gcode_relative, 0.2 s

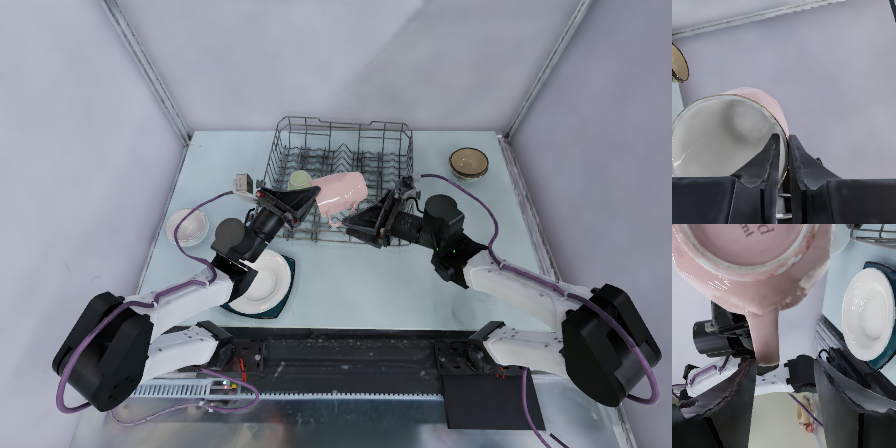R 237 -3 249, 43 90 -12, 7 -16 -98, 41. L 291 76 298, 78 -58 23, -25 5 97, 4. Camera -119 12 855, 51 2 -86, 1 -100 -2

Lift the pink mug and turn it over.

T1 G91 G1 X2.4 Y4.2 Z-0.7 A0.0 B0.0 C0.0 S41.9
T2 G91 G1 X0.0 Y0.0 Z0.0 A0.0 B0.0 C0.0 S0.0
